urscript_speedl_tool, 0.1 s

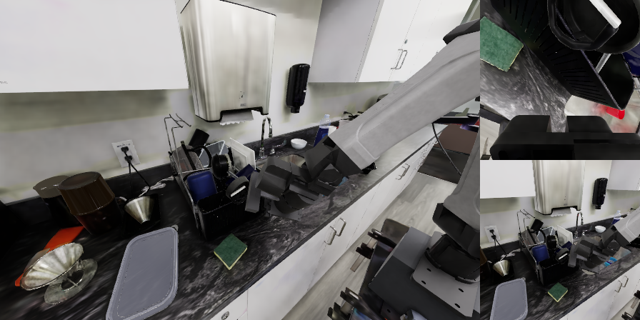R 133 355 329, -20 82 54, 19 -50 84, 0. Camera 620, -1 47 88, 100 1 0

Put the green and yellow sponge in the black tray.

speedl(in_tool([0.109, -0.045, 0.033, 0.03, 0.11, -0.72]), a=5)
rq_move(255)
